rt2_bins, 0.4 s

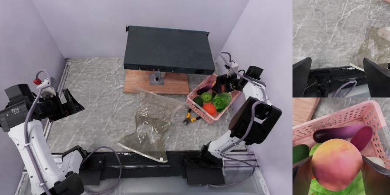R 387 -439 140, 71 31 -63, 39 -92 -2, 76. L 175 304 260, 64 -27 -72, 11 -90 43, 88. Camera -122 9 855, 52 -3 -86, -2 -100 2

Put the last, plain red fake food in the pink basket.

0 139 134 95 128 129 128 153 128 128 128 128 128 128 1
